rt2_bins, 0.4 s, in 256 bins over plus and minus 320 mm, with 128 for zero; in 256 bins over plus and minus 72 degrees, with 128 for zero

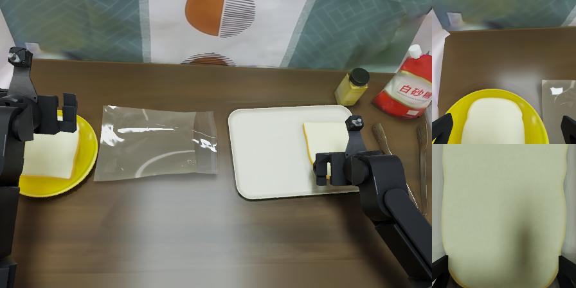R 427 -227 22, 42 2 -91, 4 -100 -1, 94. L 508 370 149, 67 -5 -74, -8 -100 0, 99. Camera 138 115 760, 42 -9 -90, -4 -100 8

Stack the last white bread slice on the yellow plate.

0 127 146 129 127 129 128 41 128 128 128 128 128 128 1
